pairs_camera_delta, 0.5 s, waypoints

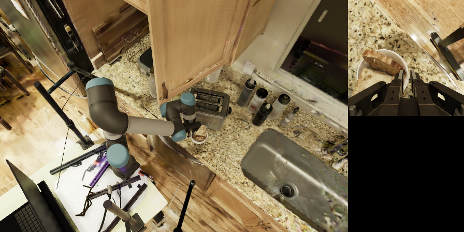R 105 106 1460, 11 69 71, -99 17 -2, 12. Camera 1435, 0 -46 -89

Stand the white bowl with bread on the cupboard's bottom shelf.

position x=+0 y=+9 z=+13 rotation rx=-0.2 ry=+0.0 rz=+0.2 grip=-1
